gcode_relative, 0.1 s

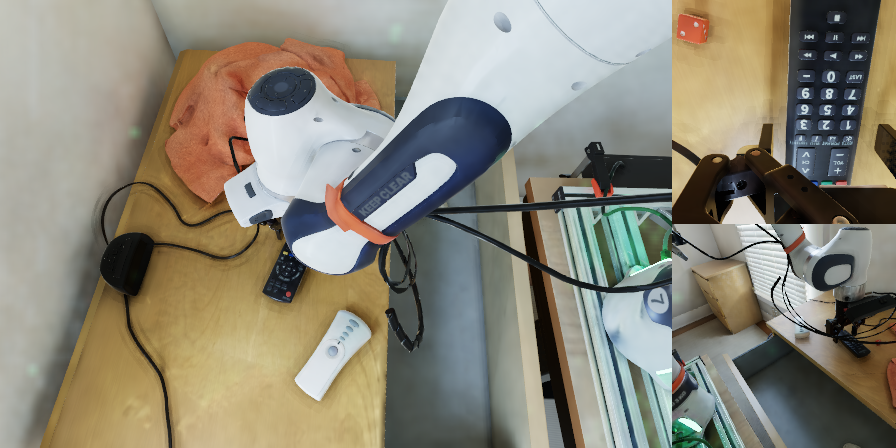R 539 -112 17, 0 1 -100, -96 29 0, 76. Camera 468 188 671, 3 -46 -89, -100 -5 0

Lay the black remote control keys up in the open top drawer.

G91 G1 X0.2 Y0.1 Z0.5 A0.0 B0.0 C0.0 S73.1
